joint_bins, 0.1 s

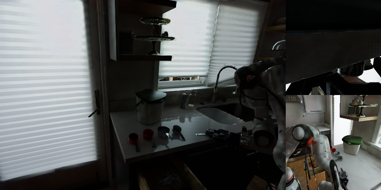R joints -26 38 -34 -138 112 79 -165, 432 -291 18, 96 27 -11, -27 96 1, 76. Camera 52 613 543, 76 -59 -29, -61 -80 3

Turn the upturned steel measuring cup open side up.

127 129 129 128 128 127 130 98
